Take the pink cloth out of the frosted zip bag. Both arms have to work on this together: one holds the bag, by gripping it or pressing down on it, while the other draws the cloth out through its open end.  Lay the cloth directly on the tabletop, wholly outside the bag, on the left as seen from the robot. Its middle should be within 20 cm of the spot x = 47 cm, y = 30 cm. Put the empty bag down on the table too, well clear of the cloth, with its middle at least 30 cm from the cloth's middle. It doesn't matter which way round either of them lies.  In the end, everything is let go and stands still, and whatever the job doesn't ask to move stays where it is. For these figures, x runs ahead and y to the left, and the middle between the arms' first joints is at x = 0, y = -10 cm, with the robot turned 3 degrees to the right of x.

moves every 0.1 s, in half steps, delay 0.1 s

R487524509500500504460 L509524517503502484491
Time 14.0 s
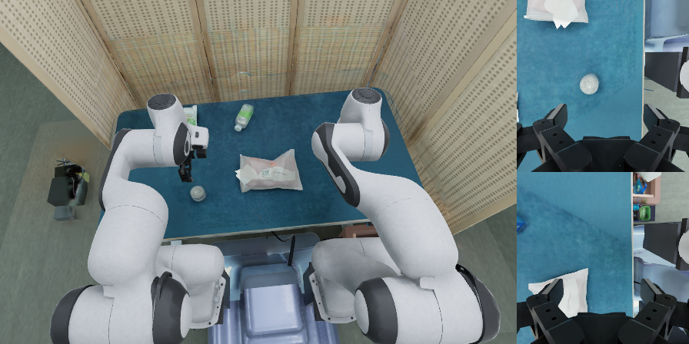C562 R561724374499600498502498400085e564638257 L437724372500600498503498400085e439637256

R475546516499500506460 L515550531507504470491
R479542514499498506460 L510546527504502476494
R481538516501498506460 L510544525504502478500
R477538516501500508460 L521536532506504472500
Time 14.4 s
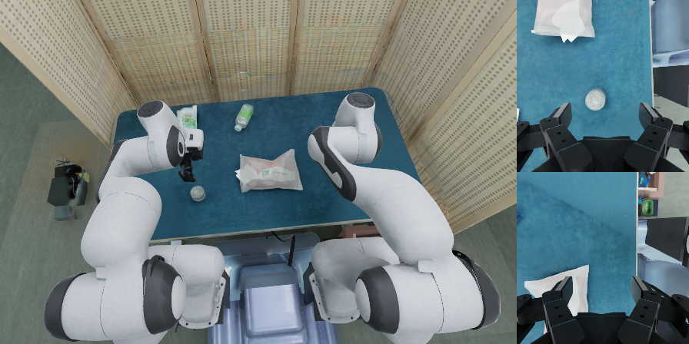C562 R557731377496600498503498400061e564636262 L439732376515599500501500400076e437635262

R479536512499500506460 L510536525504502476500
R479544516500500504460 L508546527504502478500
R474540520501500508461 L521540534507504470500
R479534512501498506469 L512536525506502478500
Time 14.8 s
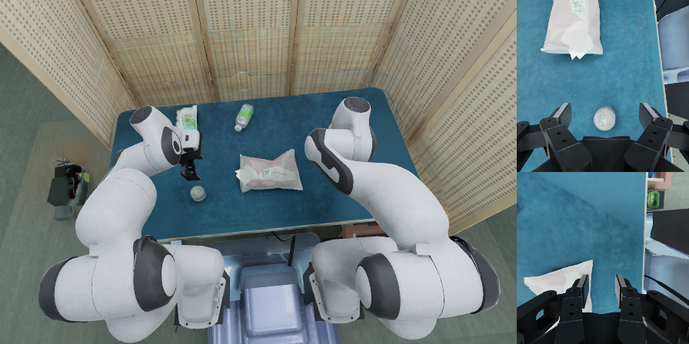C562 R553738379492600499503499400026e565634268 L442739382532595504499504400076e433633270

R481542514499498506478 L506546527504502480500
R476540518501500508487 L521538534507504470500
R479536512499500506500 L512536527504502476500
R481542514500500504500 L503548530504502480500
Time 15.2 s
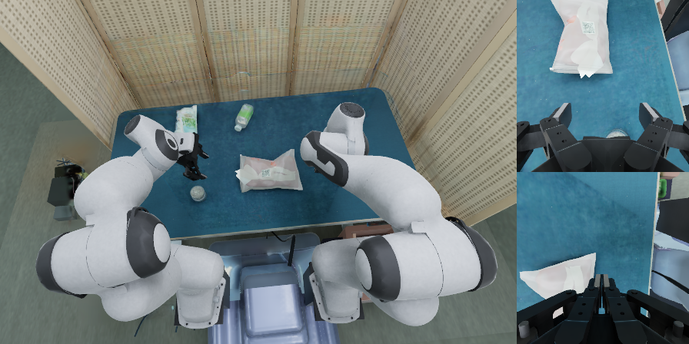C562 R549747382487599498504499400001e565632276 L445748387549587506499507400076e430631282

R477540516501500508500 L523536536509504471500
R479534514501498506500 L512534525506502476500
R481544514499498506499 L504548528504502478500
R476540518501500508499 L521534536507504470500
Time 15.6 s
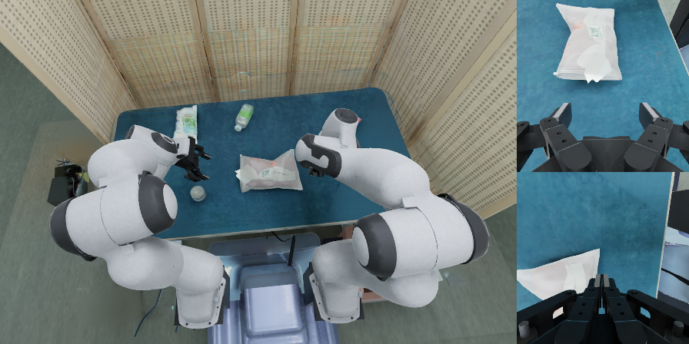C562 R545754384484599498504499400001e565630286 L447756392562578507498511401076e431631300

R479534514499500506499 L510536527506502476500
R481542516500500504499 L506550529504504480500
R474540520501498508499 L521534536507504470500
R479534514501498506499 L508534527504502476500
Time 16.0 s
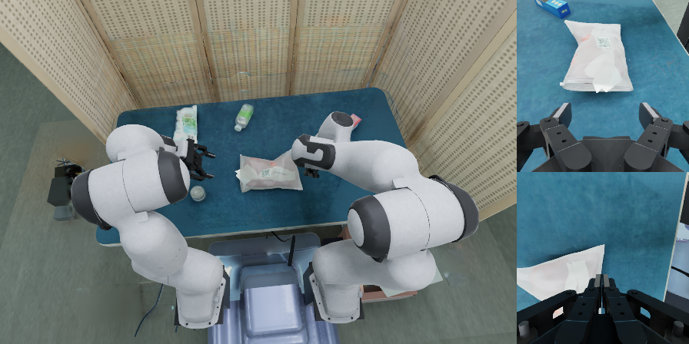C562 R541762387480598498504499400001e564630295 L450763397575565509498515401076e434634316

R483544515499500506499 L506550525504502480500
R478542518501500508499 L524534526509502471500
R475558516501500506499 L528552525507504464500
R483560511 L525566516504504472500
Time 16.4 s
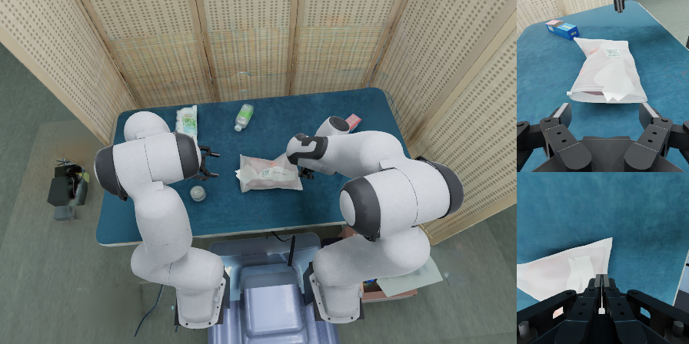C562 R536771390475597499505500400001e561631305 L454772402587549509500519402076e437643334

R489540507500500502499 L529540515506502478500
R494514503 L515512511505500488500
R498516502 L508514505503500490500
R498520502 L512518503503502488500
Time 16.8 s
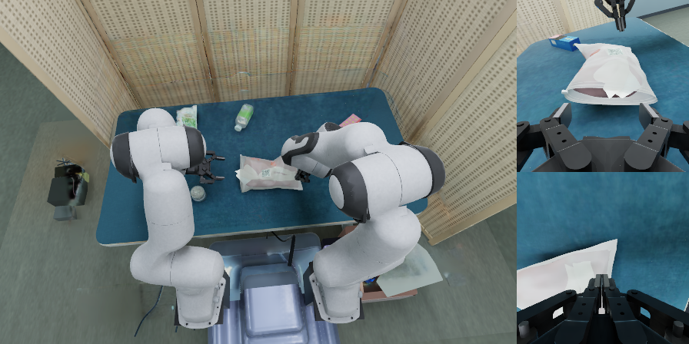C562 R534778391474597498505499400001e558633315 L458780404592537509501522402076e436654348

R498526502 L518522502501502488500
R498522502 L512522503501500490500
R498512502 L508510505503500492500
R498510502 L508510503503500494500
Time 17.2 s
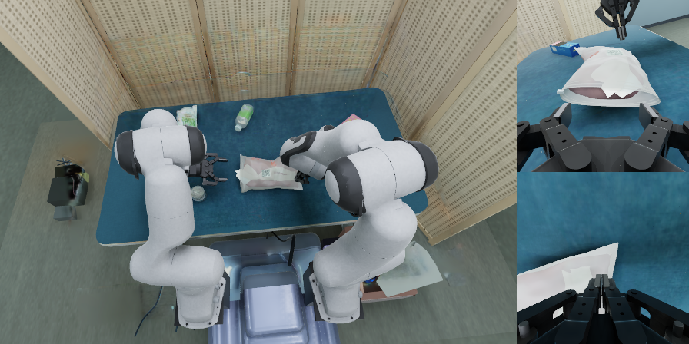C562 R534782391474597498505499400001e557634318 L461783404595530508502523403076e435659353

R498514502 L508514503501500494500
R496516502 L510514503501500492500
R498514502 L508510503503500494500
R498506502 L502508502
